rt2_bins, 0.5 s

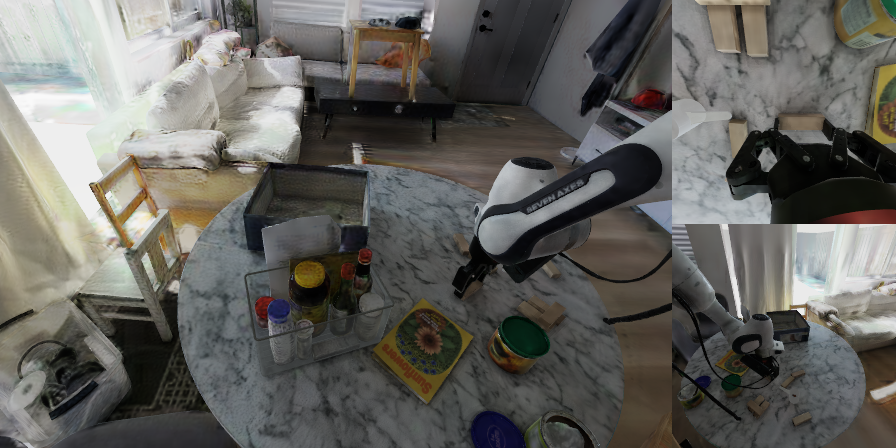R 551 -184 9, 0 0 -100, 2 100 0, 75. Camera 361 420 600, 59 -51 -63, -61 -79 7

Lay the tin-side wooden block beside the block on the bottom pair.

0 94 106 158 128 128 128 156
